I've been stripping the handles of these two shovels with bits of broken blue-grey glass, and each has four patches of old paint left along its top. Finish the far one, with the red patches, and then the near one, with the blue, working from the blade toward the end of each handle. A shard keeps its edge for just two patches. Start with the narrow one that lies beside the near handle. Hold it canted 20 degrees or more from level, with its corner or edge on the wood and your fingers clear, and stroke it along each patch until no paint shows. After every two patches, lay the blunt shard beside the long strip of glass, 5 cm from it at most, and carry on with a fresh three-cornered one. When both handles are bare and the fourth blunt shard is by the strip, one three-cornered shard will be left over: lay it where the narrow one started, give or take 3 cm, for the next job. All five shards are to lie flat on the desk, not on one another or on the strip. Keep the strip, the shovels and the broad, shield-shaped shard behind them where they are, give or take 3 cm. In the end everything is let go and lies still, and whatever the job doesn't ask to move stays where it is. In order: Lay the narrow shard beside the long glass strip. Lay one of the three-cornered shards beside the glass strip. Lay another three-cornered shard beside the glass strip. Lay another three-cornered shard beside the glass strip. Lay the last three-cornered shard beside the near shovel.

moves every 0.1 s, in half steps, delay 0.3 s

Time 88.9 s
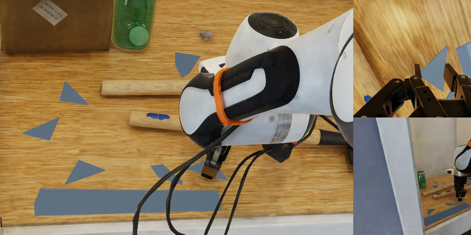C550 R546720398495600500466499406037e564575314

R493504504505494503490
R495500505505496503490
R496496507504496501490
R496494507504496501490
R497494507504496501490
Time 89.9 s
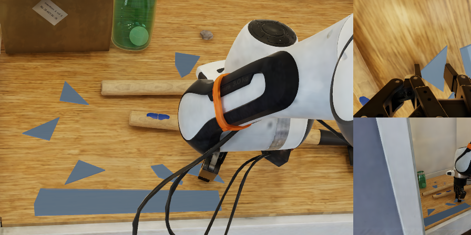C550 R545722399493600502469500405037e565577315

R501498496
R501498498
R501498498
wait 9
R500498500500500500515
R500498500500500500515
R500500500500500500515
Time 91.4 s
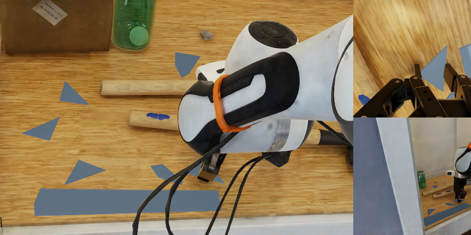C550 R544722398493600502469500405037e565576315

R500500500500500500509
hold
hold
R500482500
R500464500
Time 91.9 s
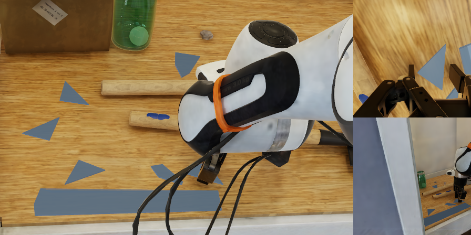C550 R544722398493600503469500405052e565576314

R472456504498490500500
R446456506498480499500
R426460507496474499500
R412474510495470497507
R409484517495468497507
R408494521497466495505
R433500522497472495500
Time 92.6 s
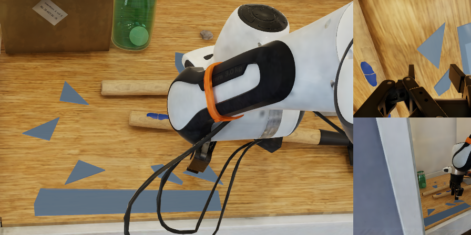C550 R538716400492600504476502403052e564574312

R432508526497472495500
R429514529495470495500
R419518533495468497500
R431520530495474497500
R428522533497474497500
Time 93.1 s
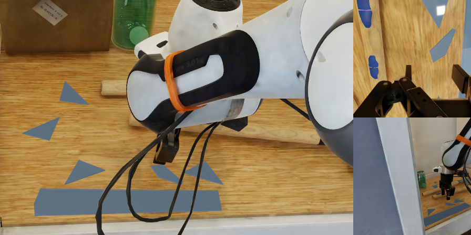C550 R522711401492600502495502400059e558573313

R426522534497470497500
R416522534497468497500
R429522531495474497500
R427524531495474497500
R424526534497472497500
